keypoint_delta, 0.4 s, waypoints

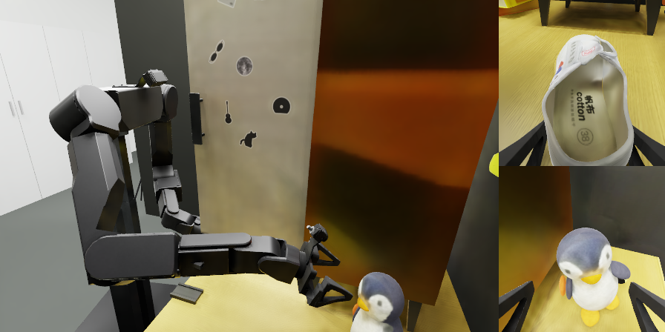R 200 438 481, 95 31 -6, -6 0 -100, 99. L -87 618 863, 91 40 -12, -13 0 -99, 74. Base. Camera 653, 0 34 94, 100 0 0

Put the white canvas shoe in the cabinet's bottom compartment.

R500500500500500504499500495 L520360555495502519496500436 B500500500
